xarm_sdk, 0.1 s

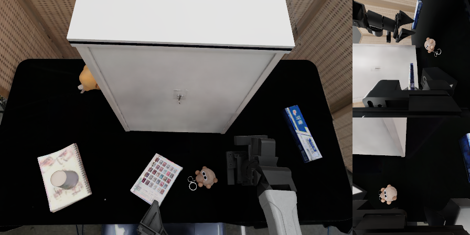R 360 -224 126, 30 5 -95, 17 -99 0, 74. L 239 47 171, 90 -38 -21, -21 4 -98, 15. Camera 239 -1 906, 36 2 -93, 13 -99 3
right.set_servo_cartesian([360.1, -224.1, 125.8, 179.9, -18.0, 9.8])
right.set_gripper_position(850)
left.set_servo_cartesian([238.8, 47.1, 171.0, -102.1, -2.3, -112.2])
left.set_gripper_position(173)

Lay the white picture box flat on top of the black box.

right.set_servo_cartesian([360.0, -224.1, 125.8, 179.9, -18.0, 9.8])
right.set_gripper_position(849)
left.set_servo_cartesian([239.8, 57.8, 157.7, -103.7, 0.2, -110.2])
left.set_gripper_position(0)
